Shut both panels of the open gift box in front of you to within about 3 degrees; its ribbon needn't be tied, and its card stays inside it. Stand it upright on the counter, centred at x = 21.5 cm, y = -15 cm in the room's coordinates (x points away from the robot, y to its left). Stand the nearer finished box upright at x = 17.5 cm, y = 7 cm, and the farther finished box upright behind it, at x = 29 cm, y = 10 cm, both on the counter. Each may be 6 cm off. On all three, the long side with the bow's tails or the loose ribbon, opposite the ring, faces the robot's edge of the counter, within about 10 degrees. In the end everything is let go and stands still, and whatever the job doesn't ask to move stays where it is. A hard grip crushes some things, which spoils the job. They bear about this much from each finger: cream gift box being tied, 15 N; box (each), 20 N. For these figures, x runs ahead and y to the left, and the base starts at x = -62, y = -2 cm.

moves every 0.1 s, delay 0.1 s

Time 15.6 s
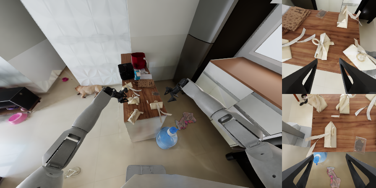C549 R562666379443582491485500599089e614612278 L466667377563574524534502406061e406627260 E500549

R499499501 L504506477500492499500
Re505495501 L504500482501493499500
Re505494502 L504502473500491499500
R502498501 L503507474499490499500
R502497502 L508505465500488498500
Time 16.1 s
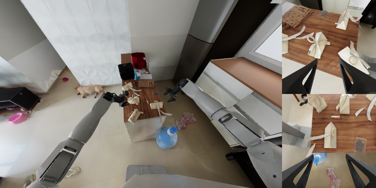C549 R561665380443582492485500599089e615611278 L468667369560573534547502412061e405633246 E500549

L509507461500486498500
L509506466500489498500
L513506462499488497500e513518454
L513505460500486497500
L512505465500489498500
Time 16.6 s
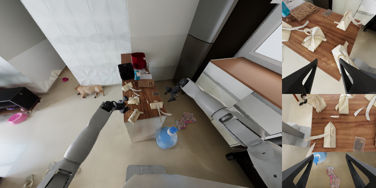C549 R562665380443582492485500599089e615610279 L469667355552571548565503424061e408640227 E500549

Re505495501 L511506466499489498500e521515457
Re505494501 L510505469499489498500
R502499501 L509503473500490497500
R502498501 L509503478500493498500
L506503482500494499500
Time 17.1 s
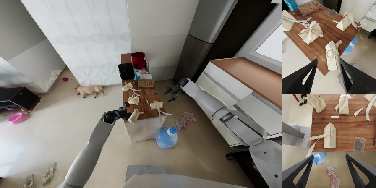C549 R562665380443582492485500599089e616609279 L472668343546569556577501436061e416646210 E500549

R499502499 L504502486500495499500
L501500490500496499500
L502501491500496499500
L502501491500496500500
L502502491500497500500e505501489
